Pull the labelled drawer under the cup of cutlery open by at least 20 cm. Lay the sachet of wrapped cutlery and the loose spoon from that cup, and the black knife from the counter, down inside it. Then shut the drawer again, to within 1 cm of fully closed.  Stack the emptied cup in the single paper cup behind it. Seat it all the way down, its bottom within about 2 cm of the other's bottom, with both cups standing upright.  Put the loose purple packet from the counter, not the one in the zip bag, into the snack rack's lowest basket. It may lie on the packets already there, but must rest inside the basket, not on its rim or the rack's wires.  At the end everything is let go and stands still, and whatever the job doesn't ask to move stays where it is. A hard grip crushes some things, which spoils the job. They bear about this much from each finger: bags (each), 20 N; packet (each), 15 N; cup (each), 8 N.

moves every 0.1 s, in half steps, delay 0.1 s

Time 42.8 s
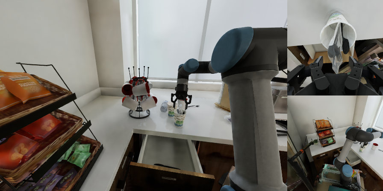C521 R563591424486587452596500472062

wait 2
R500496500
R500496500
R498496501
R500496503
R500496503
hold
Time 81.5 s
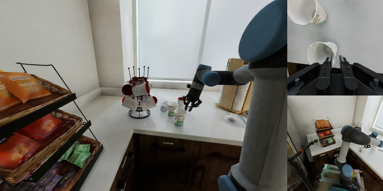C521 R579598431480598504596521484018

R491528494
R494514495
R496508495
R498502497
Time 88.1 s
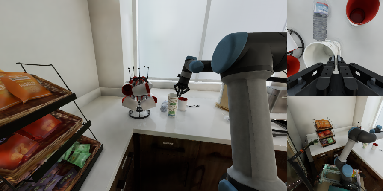C521 R571587467480598504596521484007

R500564490
R500536493
R499520496
R500512497
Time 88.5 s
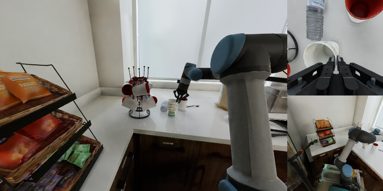C521 R571596466480598504596521484007

R500508497
R502506499
hold
hold
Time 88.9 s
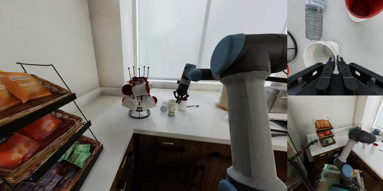C521 R571597465480598504596521484007

hold
hold
hold
R501496502500500500540
R501492502500500500540
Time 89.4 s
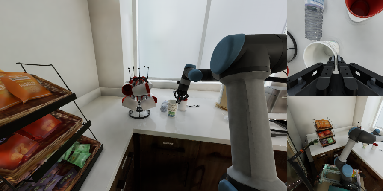C521 R571598465480598503596521484007

R504480499500500500540
R507466500500500500540
R524436492506502498538
R539406486511504494523
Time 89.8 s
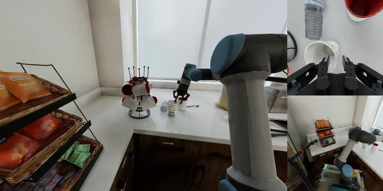C521 R571597465480598503596521484039

R571390468523510488509
R595384450533514481509
R581410455528514484500
R559436466522510486500
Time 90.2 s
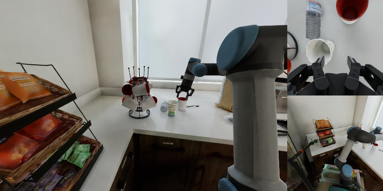C521 R578586462484598511597518482055

R535462479514506492500
R519478489508504497500
R511486494
R505490496
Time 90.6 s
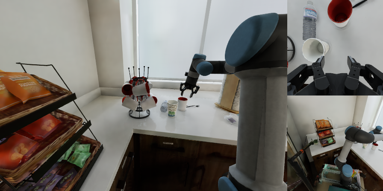C521 R583581459488598518597515480055

R503492498
R500494500
hold
hold
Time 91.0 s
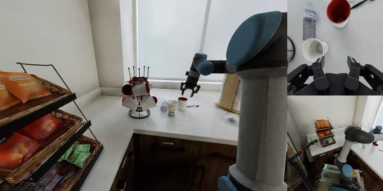C521 R584579458489598519597515480055

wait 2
R507504502
R526514505503500500500
R559528509506502501500
R599546509511506502500
R639564507516508501500
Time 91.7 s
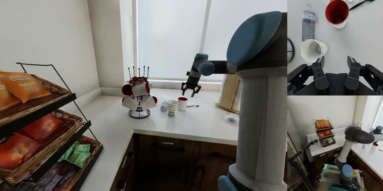C521 R587580459488597520597516479055

R679580497521510502500
R713590485526512501500
R738598466530514497500
R688578466523512498500
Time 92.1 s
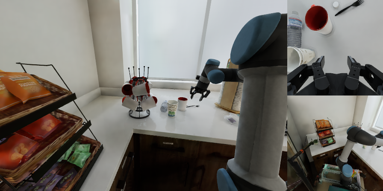C521 R607589459489595528596518477055

R698580446526512495500
R707580424528514491500
R726584396533516488500
R680566410526512488500
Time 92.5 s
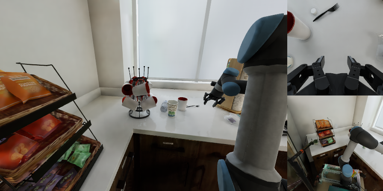C521 R632599454492592540594520474055

R680564390527514485500
R673562370527514483500
R675560346529516479500
R667556325530518473500
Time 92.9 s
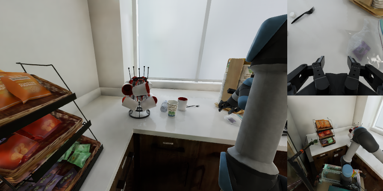C521 R655607441500586550594518470055

R650546315527518470500
R625536316526518468500
R600526325522516469500
R574516341517514470500
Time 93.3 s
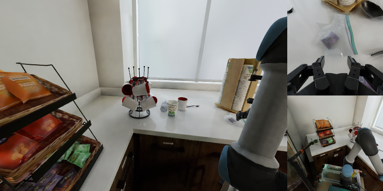C521 R675613420513579560593511465055

R552510362514512472500
R535504389511510477500
R521502420507508482500
R512500449504504489500
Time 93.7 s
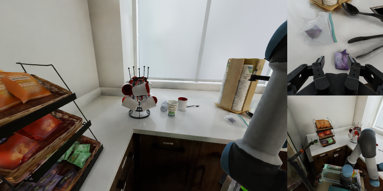C521 R682615403525572564592503460055

R505500469502502493500
R501500484
R500502493
R499502496
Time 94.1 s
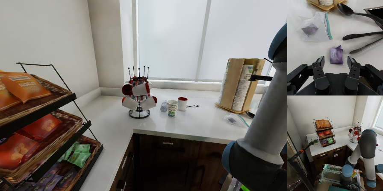C521 R684615398529571565591500459055

hold
hold
hold
hold
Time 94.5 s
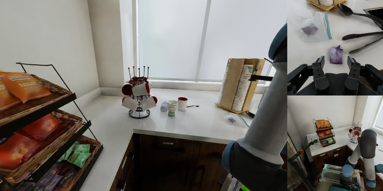C521 R684615398529570565591500459055

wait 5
R506510511
R519538533498504501500
R528568554500506500500
R529576560500506500500
R524562549
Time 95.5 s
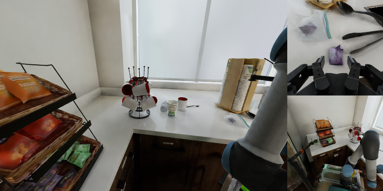C521 R685619401530571564591500458055

R515542534
R507522520
R504510512
R503502508
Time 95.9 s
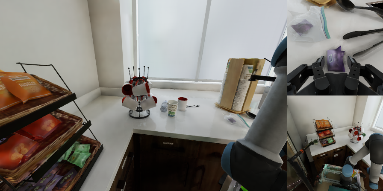C521 R687626405530571564590500456055

R502500506
R502498503
hold
hold
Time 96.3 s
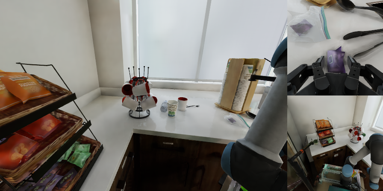C521 R687626406531571564590500456055

hold
hold
R499500498500500500485
R499500498500500500485
R499500498500500500485
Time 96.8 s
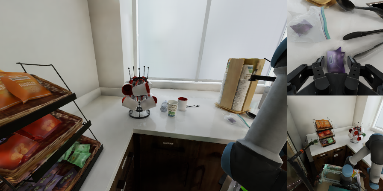C521 R688626406531571564590500456055

hold
R499500498500500500495
hold
hold
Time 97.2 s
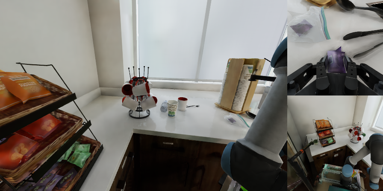C521 R687626406531571564590500456040

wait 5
R501494502
R501490502
R501472502
R501454502
R475434493
R448418486
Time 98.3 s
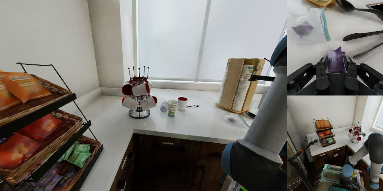C521 R687623406531571564590500456040

R412408478500506500500
R381402471500510500500
R361400470500520500500
R350400469500528500500
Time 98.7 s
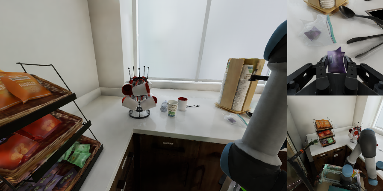C521 R679612403532571563589500455040

R382426478500524500500
R381424476500528500500
R376422477500532500500
R365414475500536500500
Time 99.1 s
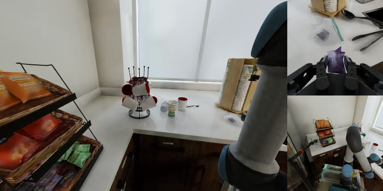C521 R663602400539571559584500445040

R354406474500540500500
R347400471500540500500
R382420478500532500500
R382418478502532499500
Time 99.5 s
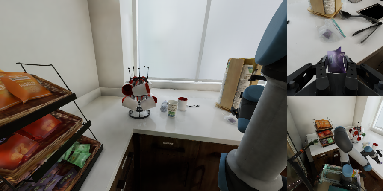C521 R646592397547571552574500433040

R377414479502532499500
R366406477502536499500
R355398475502538499500
R386418480502530499500
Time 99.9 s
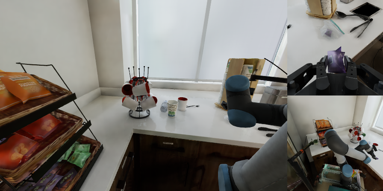C521 R631582395554572544564500423040

R381414481502532499500
R377412479503532498500
R365404478502536499500
R391422481502528499500
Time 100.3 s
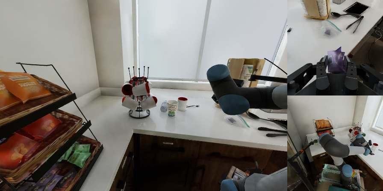C521 R617572392560572536552500415040

R423444487500520497500
R454464492500510497500
R476480498
R487490499
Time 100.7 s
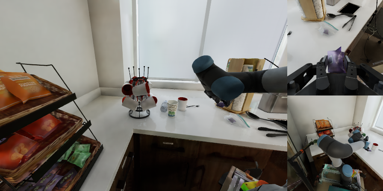C521 R606565390563571531544500410040

R492494503
R497496502
hold
hold
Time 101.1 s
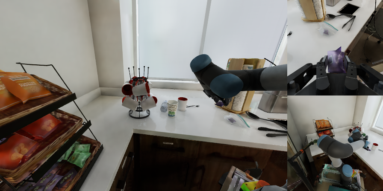C521 R605564390564571530543500410040

hold
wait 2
R494504505501498502500
R472514516498490504500
R435526533496476508500
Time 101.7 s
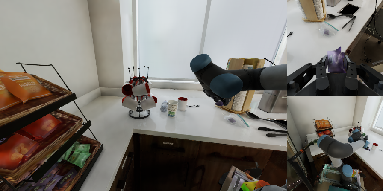C521 R605564390564571531544500410040

R388542550494456512500
R334556565492436516500
R280568573491416519500
R228578569491398522500
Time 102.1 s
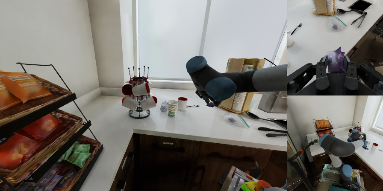C521 R593568396555574538557500418040

R276562550493418518500
R237566535495404516500
R201570512496392515500
R254556503497412512500
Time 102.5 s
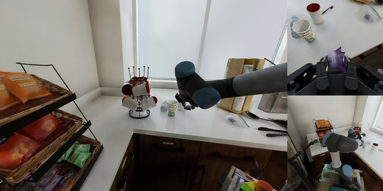C521 R564577403531579552584503445040

R209562476499394513500
R282544474500420510500
R234552443506402511500
R298538448504424509500
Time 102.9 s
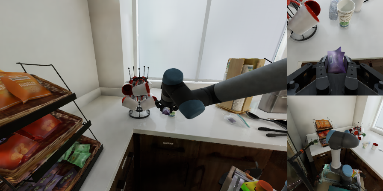C521 R532584402504581559598508483040

R245546410510402510500
R305534425509424508500
R258542380513404511500
R315532400512426509500
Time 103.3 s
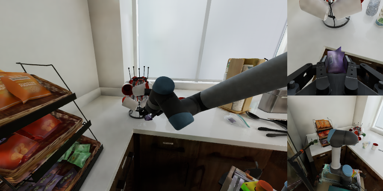C521 R505589394479579558597512519040

R275538353516406511500
R331528381512428509500
R299532332518408511500
R289536288523396515500
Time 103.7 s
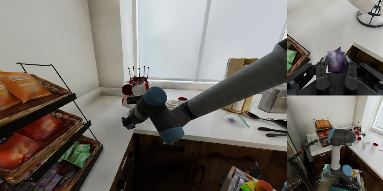C521 R480593380457574551584513552040

R330528320522414513500
R329530285525406517500
R345530269527406517500
R382522313521426515500
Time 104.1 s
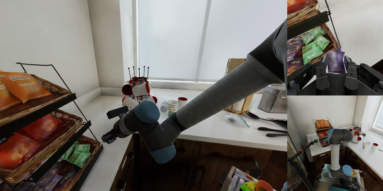C521 R458597357435567537557511581040

R395522304522426516500
R414520312522430516500
R428518325522438516500
R447514358517450513500
